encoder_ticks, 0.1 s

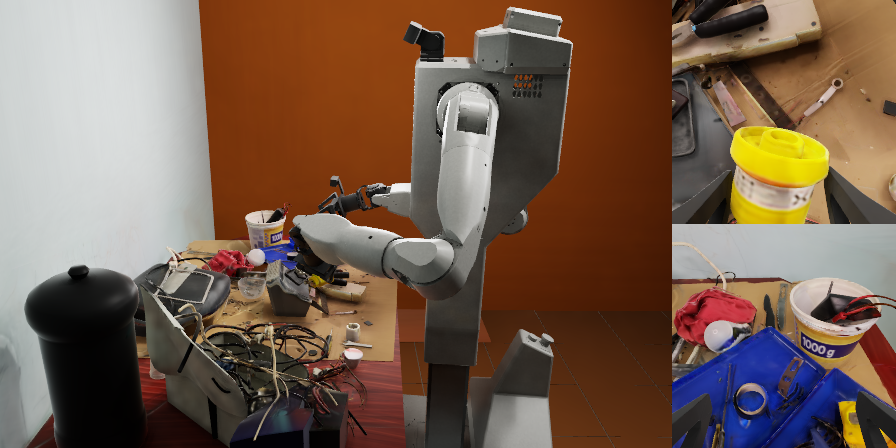R joints 30 -4 -4 126 -3 -26 0, 453 -255 185, 94 -2 -33, -1 -100 3, 89. L joints 8 58 -34 -117 -8 5 70, 374 170 144, -10 -54 -84, -89 42 -17, 55. Camera 90 1793 901, 14 -93 -34, -99 -15 0
2391,2004,2006,3486,2010,1753,2044,89,2137,2703,1657,719,1957,2106,2842,55

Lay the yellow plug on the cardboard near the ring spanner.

2389,2005,2009,3489,2011,1749,2042,89,2093,2722,1644,693,1932,2098,2808,38
